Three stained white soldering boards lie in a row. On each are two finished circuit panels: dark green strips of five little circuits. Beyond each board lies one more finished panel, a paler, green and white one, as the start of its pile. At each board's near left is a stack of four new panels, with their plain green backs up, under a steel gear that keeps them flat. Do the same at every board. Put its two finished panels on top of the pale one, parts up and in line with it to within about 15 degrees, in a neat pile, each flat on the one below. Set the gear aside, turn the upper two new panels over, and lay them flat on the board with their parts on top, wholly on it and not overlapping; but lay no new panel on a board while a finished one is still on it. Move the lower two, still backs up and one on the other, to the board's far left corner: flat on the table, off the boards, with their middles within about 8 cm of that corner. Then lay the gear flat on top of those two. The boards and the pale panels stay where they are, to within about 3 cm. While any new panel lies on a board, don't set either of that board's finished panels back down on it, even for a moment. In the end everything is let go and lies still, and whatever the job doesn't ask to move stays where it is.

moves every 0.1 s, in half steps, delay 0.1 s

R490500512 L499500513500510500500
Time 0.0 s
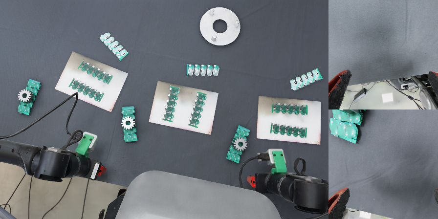C582 R572713229493599507600507500085 L444717240511599497594489468085

R478502523498504498500 L497498525500522502500
R452504555498508498500 L490498559505544503500
R429506580498510498500 L488498586507564503500
R409506601498508498468 L487496611509572502467
R402506607498508498468 L487494619509578502467
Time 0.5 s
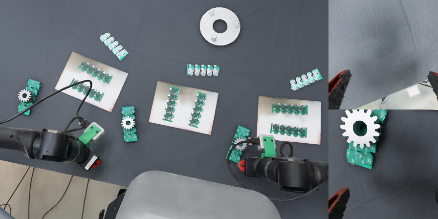C582 R564714241495600505599505491078 L441718251508600494574491433078

R399504610498510498481 L489492621509580502481
R398504608497512497500 L491492621509580502500
R398504608497512497500 L491492621509580502500
R398504606495510497500 L492492618509580502500
R408504595496510499500 L493492610506576501500
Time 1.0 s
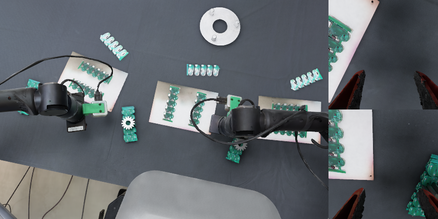C582 R543716268499600502598501479053 L437718280502600497505497400053

R416504583498510500500 L495494601504570501500
R441510551498506500500 L497500574504548501500
R463514526 L502504549504530501500
R481512506 L505506522500514500500
R492510500 L504506507
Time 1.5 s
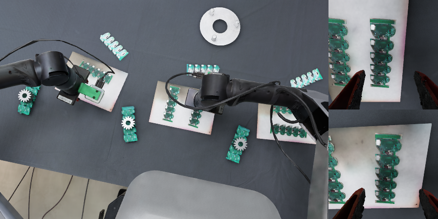C582 R529717284500600501596500473053 L435718298500600501458500409053

R495506497 L504504501
R498504498
R498504498
R498504498
R500504498
hold
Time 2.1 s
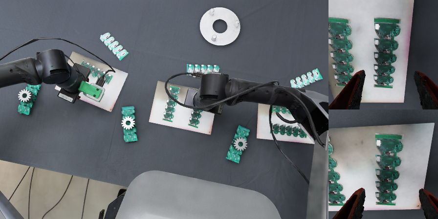C582 R528718284500600500596500473053 L435718299500600501458501409053

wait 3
R497508503500504498500 L507508503500506500500
R495516505500508498500 L518516506500510500500
R496528501 L515532503
R498536498 L509544502
R500528498 L502538498
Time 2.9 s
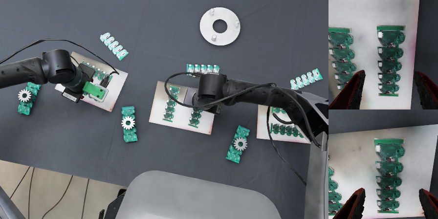C582 R528722284501600501595500470053 L437722300500600500454500411053

R498516498 L500526498
R498504498 L502512500
L500504502
hold
hold
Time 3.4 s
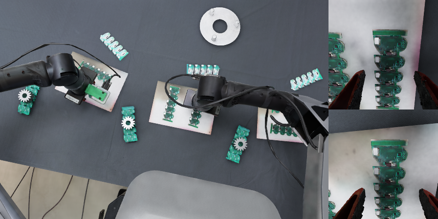C582 R528725284501600500595499469053 L437727300500600500454500411053

hold
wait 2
R498502500 L500504500
R498506502 L500506500
R498506500 L500508500
R500508498 L500508500
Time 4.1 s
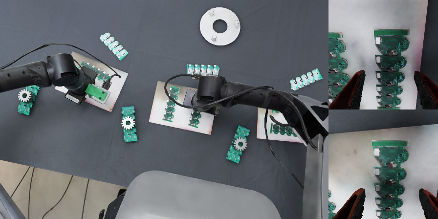C582 R528726284501600500595499469053 L437727300500600500454500411053

R500508498 L500508500
R500508500 L500508498
R500506500 L500506498
R500508500 L500506498
R498508500 L500508500
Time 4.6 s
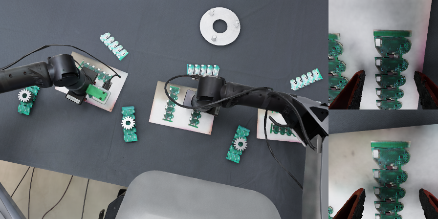C582 R528727284501600500595499469053 L437729300500600500454500411053

R498510498 L500510500
R500500500 L500500500
R500500500
L500498500
hold
R500504500
R500506500
